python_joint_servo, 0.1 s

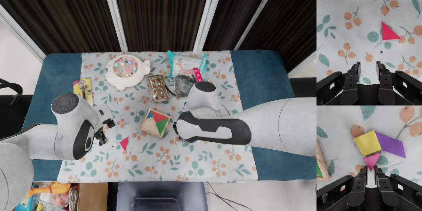R joints -38 31 45 -135 -18 139 -2, 425 -143 25, -30 13 -95, -37 -93 -1, 12. L joints -19 2 15 -151 -1 153 11, 426 220 97, 0 0 -100, -86 -51 0, 30. Camera 226 -21 840, 41 -1 -91, -2 -100 0
right.servo_j([-0.662, 0.538, 0.777, -2.348, -0.319, 2.419, -0.032])
right.gripper.move(0.012)
left.servo_j([-0.334, 0.038, 0.259, -2.640, -0.017, 2.672, 0.195])
left.gripper.move(0.030)

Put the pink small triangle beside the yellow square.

right.servo_j([-0.651, 0.544, 0.767, -2.343, -0.328, 2.422, -0.027])
right.gripper.move(0.000)
